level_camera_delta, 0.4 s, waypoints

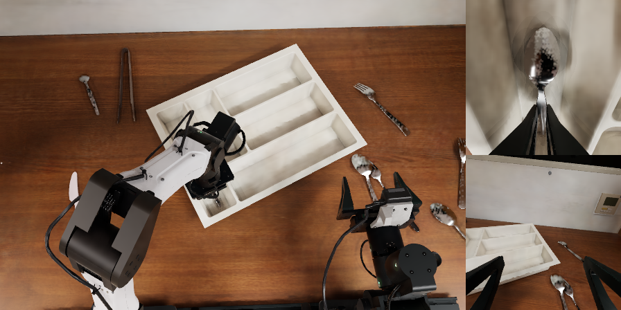R 266 698 224, -7 8 99, 99 -10 8, 94. L -49 871 263, 2 100 -1, 89 -2 46, 11. Camera 894, 0 93 37, 100 0 0

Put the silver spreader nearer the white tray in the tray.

R500500500 L498499502501499501489
